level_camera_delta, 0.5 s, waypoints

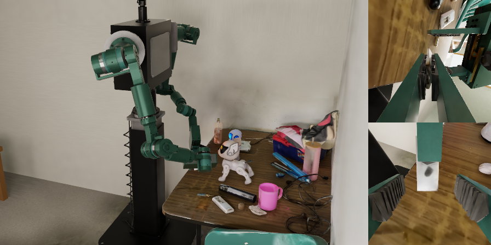R 64 854 1701, -6 64 76, 100 -1 8, 62. L 61 840 1741, 6 58 -81, 6 -82 -57, 6. Base. Camera 936, 0 34 94, 100 0 0

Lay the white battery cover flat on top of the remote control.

R498504502500500501472 L501500500500500499494 B500500500
